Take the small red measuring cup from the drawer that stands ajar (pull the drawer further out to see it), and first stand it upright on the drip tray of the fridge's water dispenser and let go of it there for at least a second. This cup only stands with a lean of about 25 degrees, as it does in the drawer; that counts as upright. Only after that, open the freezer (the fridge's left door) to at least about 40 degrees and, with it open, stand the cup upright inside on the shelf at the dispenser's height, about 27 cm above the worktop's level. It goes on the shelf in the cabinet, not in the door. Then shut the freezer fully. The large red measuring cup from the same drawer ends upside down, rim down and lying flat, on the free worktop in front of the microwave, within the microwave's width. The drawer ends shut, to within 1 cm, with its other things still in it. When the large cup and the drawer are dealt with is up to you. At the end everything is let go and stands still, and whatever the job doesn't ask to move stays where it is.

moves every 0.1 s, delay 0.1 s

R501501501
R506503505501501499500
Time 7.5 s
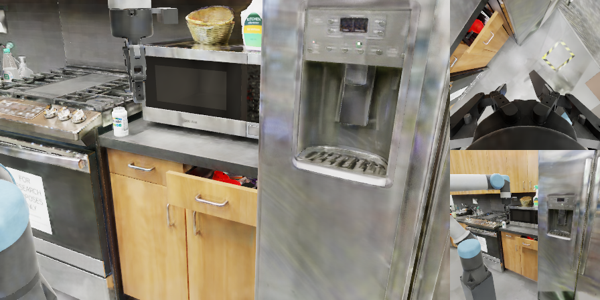C522 R455548438500600498527498404085

R512508511501502499500
R520513518502504498500
R528520526503506498500
R536528534505508497500
R542535541506509496500
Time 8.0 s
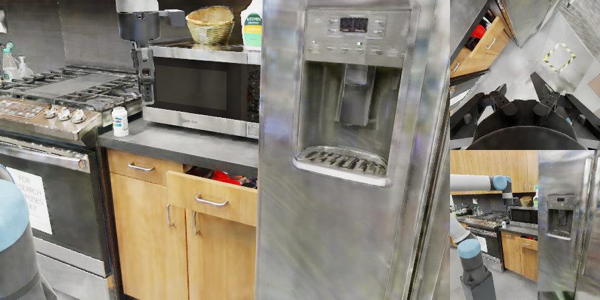C522 R459550442502600500525500403085

R547542547507511496500
R550549553508512495500
R551556557509513495500
R550563560510514495500
R548569562511515496500
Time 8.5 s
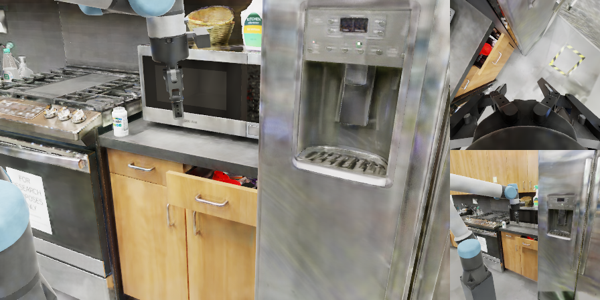C522 R474562457507599508513507401085

R545575563512515496500
R541580563513516496500
R535583562513516497500
R529586559514516497500
R522588556515516498500
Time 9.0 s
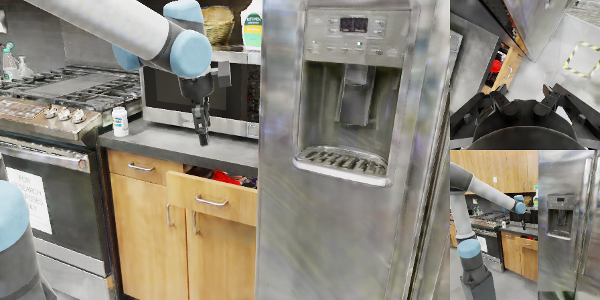C522 R487583477514597519498519402085

R514588552515516498500
R507588547515515499500
R500586542515515500500
R494583537515514501500
R488579532515513501500
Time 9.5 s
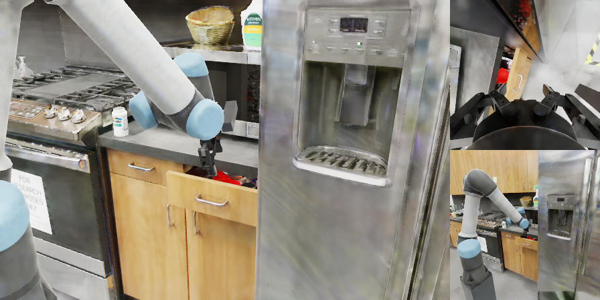C522 R492608493520593531483535408085

R484574526515512501500
R480568521514511502500
R477562516513511502500
R476556512512510503500
R476549509511508503500
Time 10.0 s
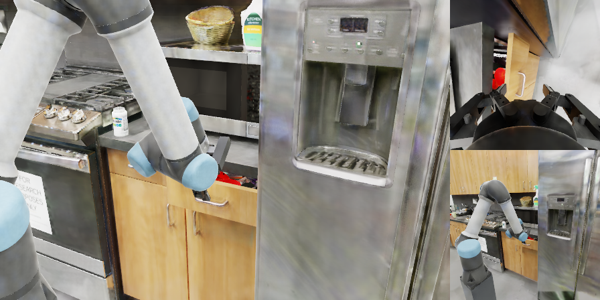C522 R488629502524587543471548417085

R477542506509507503500
R479535504508506502500
R481528502506505502500
R485521500504503501500
R489514499503502501500
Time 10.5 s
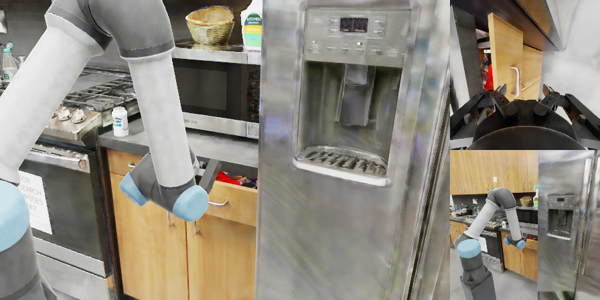C522 R483641504525583549464555425085

R492509499
R495506499
R496504499
R496504499
R497503498
